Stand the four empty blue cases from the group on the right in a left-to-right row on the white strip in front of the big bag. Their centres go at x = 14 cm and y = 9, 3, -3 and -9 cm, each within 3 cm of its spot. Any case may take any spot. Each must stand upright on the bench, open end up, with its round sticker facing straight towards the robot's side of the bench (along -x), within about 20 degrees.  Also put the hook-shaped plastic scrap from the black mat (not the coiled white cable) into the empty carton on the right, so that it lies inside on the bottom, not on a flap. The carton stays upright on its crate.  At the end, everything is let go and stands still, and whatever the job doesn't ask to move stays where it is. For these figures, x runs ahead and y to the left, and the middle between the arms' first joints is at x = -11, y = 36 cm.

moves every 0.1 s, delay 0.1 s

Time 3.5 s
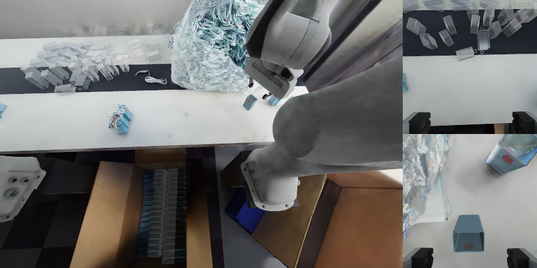C566 R558606346486598490558500419069e559462285 L322553345501600500600499500079e323468230

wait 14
R497512499
R495526498500499500500
R494534496
R495541495498496500500
R498540496497496500500
R499536499497497500500
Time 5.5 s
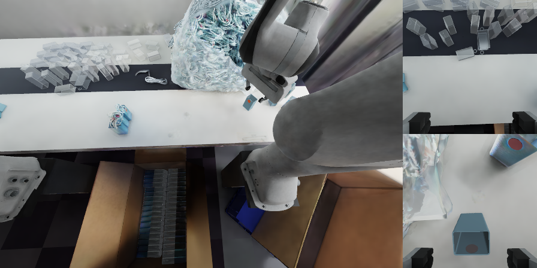C566 R556611344486599493557502418069e558464290 L322553345501600500600499500079e323468230

R499530503497497500500
R499525506498497500500
R500519507498497501500
R500516507498497501500
R501513506498498501495
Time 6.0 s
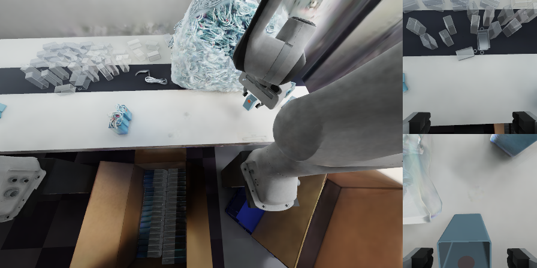C566 R555617343487599491557500418069e557466299 L322553345501600500600499500079e323468230

R502512506498498501495
R502511506499498501495
R502511506499498501494
R502511505498498501495
R502511502498498500494
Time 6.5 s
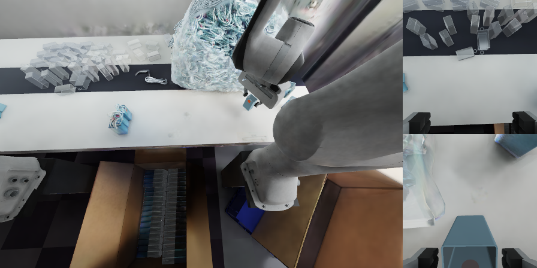C566 R555618344486599491558501419054e557467301 L322553345501600500600499500079e323468230

R502508500498499500494
R502505499499499500494
R501501499500500500494
R500499499500500500494
R500498499500500500495
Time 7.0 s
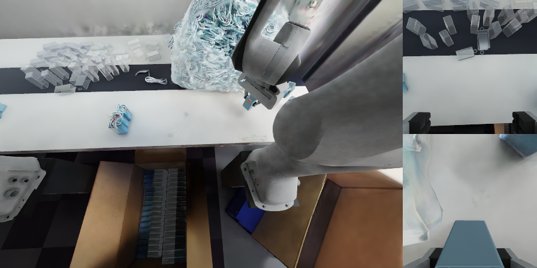C566 R556621344486598489559500419042e557469305 L322553345501600500600499500079e323468230

R499497499500500500494
R499497499500500500507
R499497499
R498485499500495500500
R496473498500490500500
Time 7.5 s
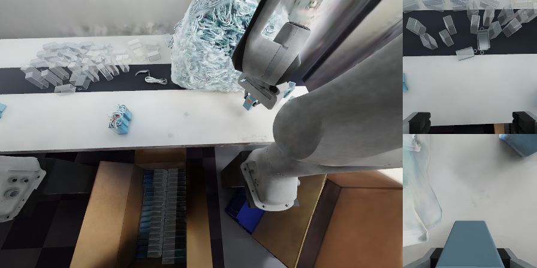C566 R556621344486598489560500420041e557469305 L322553345501600500600499500079e323468230

R487467494500485500500
R478462489501482500500
R468467482501479500500
R464475476501478500500
R462483473500477499500
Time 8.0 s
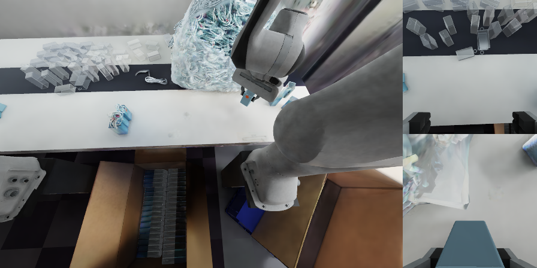C566 R550614345488598486576500435041e556465297 L322553345501600500600499500079e323468230

R463489473500476499500
R465492474500475499500
R466492475500474499500
R467493476500474499500
R468494477500474499500
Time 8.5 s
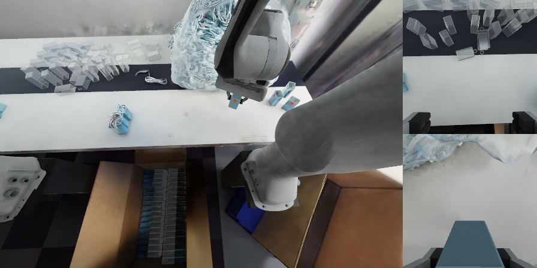C566 R534613339493598483592500461041e552464291 L322553345501600500600499500079e323468230

R471498479500475500500
R476502481500477500500
R483505485500481499500
R490510489500484499500
R495514492500487499500
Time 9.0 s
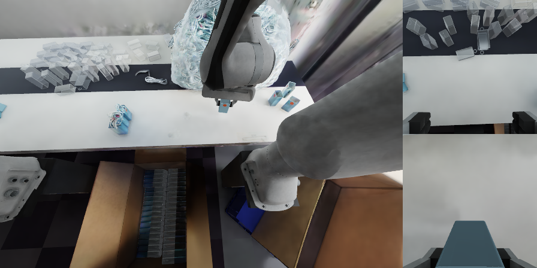C566 R523613333497598483599501489041e549464290 L322553345501600500600499500079e323468230

R497517494500489499500
R498517495500491499500
R498515496499492499500
R498514497499495500500
R498513499500496500500
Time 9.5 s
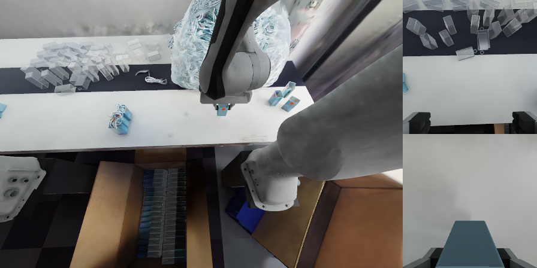C566 R522617331500598483600500500041e547466295 L322553345501600500600499500079e323468230

R498512500
R499510500
R499508501
R499505501
R500504502
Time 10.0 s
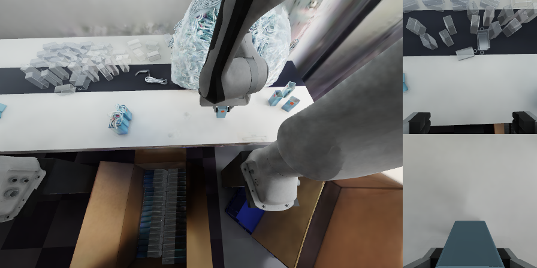C566 R522620331500598483600500502041e546468299 L322553345501600500600499500079e323468230

R500503501
R500503501
R500503501
R500502500
hold
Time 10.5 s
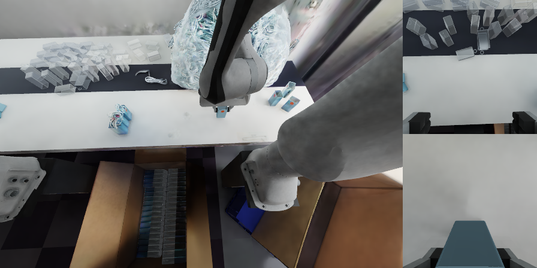C566 R522620331500599483600500503041e545468300 L322553345501600500600499500079e323468230

hold
hold
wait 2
R500499500500501500514
R500499500500501500512
R500499500500501500508
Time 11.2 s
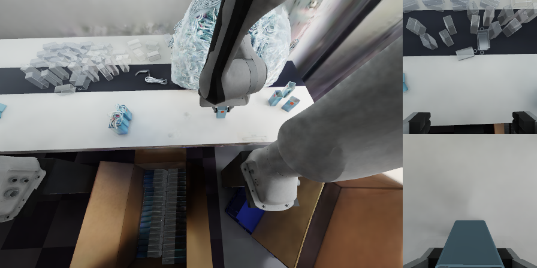C566 R522621331501598483600500504049e545468301 L322553345501600500600499500079e323468230

hold
hold
hold
R500483503
R500467506
R500447508
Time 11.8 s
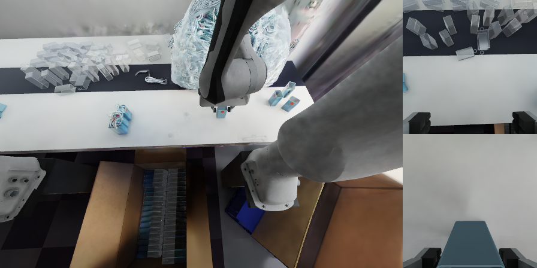C566 R521620332501598482600500503053e546468298 L322553345501600500600499500079e323468230

R502430510500502500500
R512431509501510500500
R521438507501518500500
R535458504500524501500
R544476500499526501500
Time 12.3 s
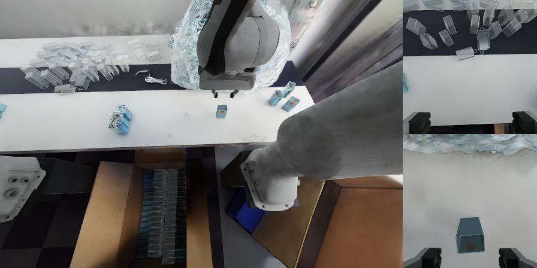C566 R523602338500598482600499493053e552462280 L322553345501600500600499500079e323468230

R550491497498527501500
R550499496497527502500
R548502495497527502505
R546501496498527502505
R544501498498528502506
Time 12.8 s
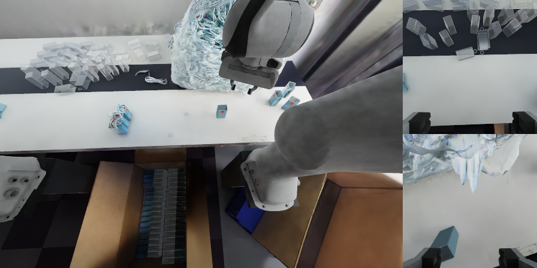C566 R540599341493598481592498460054e556461274 L322553345501600500600499500079e323468230

R543502499499528503500
R542502501499528503505
R542504503499527503505
R541505505499527503506
R540507508499527503505
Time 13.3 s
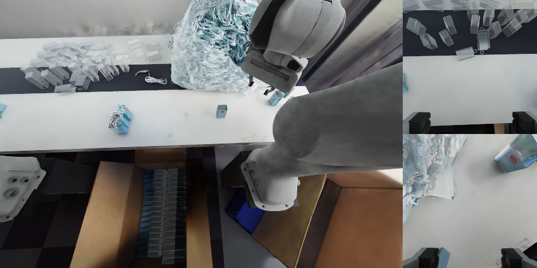C566 R558599343485597483572499431058e559461275 L322553345501600500600499500079e323468230

R540508511499527503505
R540509514498527503500
R540509516498527503505
R540510517498527503500
R540510518499527503500
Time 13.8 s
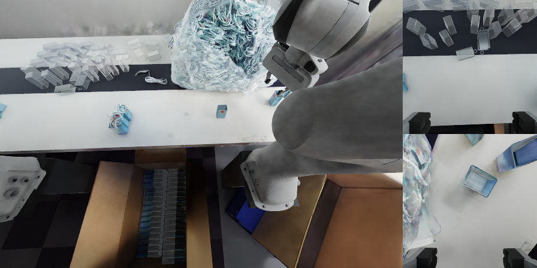C566 R574601346479597489545500411061e563462279 L322553345501600500600499500079e323468230

R540510519499527504500
R540509519499527504500
R541509520499527504500
R541509520499527503500
R540509520500527503500
